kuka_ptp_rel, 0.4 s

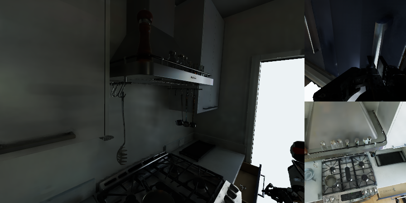R joints -72 38 4 -113 88 131 -64, 375 -535 -78, 83 1 -56, 55 18 82, 13. Camera -15 687 691, 89 -46 -8, -45 -89 3

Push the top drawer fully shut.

PTP_REL {A1 3.87, A2 0.80, A3 2.48, A4 1.39, A5 3.91, A6 4.26, A7 0.44}
GRIP(0.2)
